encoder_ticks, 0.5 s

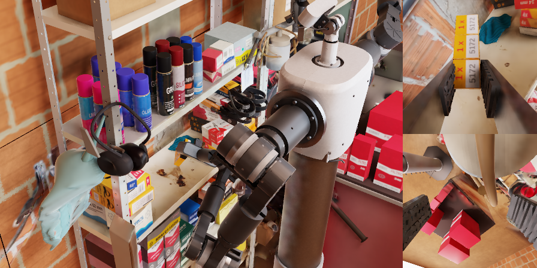R joints 37 27 146 104 -74 87 -5, 338 -504 484, -2 0 -100, 65 -76 -1, 80. L joints 65 86 -19 -97 22 60 -17, 491 36 149, 77 -39 -50, -63 -55 -55, 23. Camera -511 1331 1360, 48 -67 -57, -81 -59 0
2470,2353,3708,3230,1206,3042,1993,80,2792,3023,1831,950,2296,2728,1859,23

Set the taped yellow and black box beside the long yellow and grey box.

2470,2353,3708,3230,1206,3042,1993,80,2778,3123,1641,1029,2148,2886,1705,5
